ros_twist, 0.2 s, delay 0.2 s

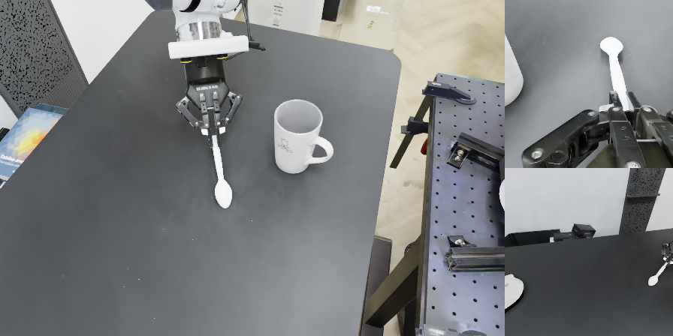R 576 -7 42, -35 69 -63, 89 46 2, 11. Camera 370 436 620, 16 -56 -81, -96 -28 0

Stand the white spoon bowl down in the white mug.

twist: {linear: {x: 0.002, y: -0.002, z: -0.017}, angular: {x: -0.01, y: -0.03, z: 0.00}}
gripper: {position: 0.000}
